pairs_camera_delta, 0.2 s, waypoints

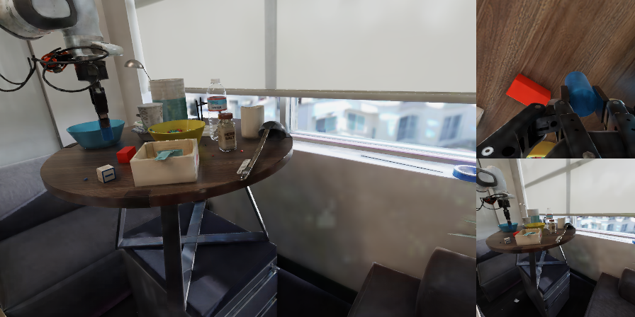R -378 -102 709, 6 94 34, -53 -26 81, 30. Camera 240, -5 -93 -36

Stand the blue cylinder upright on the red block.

position x=-2 y=+0 z=-1 rotation rx=+0.6 ry=-0.9 rz=+0.6 grip=-30
